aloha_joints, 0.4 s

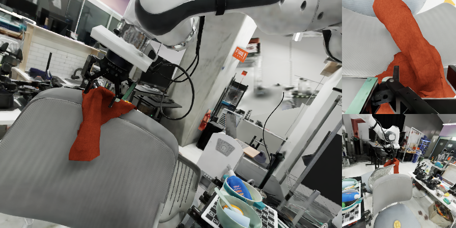R joints 40 38 -21 -83 18 129 63, 698 307 353, 15 9 -98, 74 65 17, 71. Camera 293 602 507, 48 -85 -23, -75 -53 40
[0.694, 0.671, -0.372, -1.448, 0.308, 2.243, 1.095, 0.80]

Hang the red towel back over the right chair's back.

[0.683, 0.693, -0.369, -1.416, 0.319, 2.230, 1.097, 0.80]
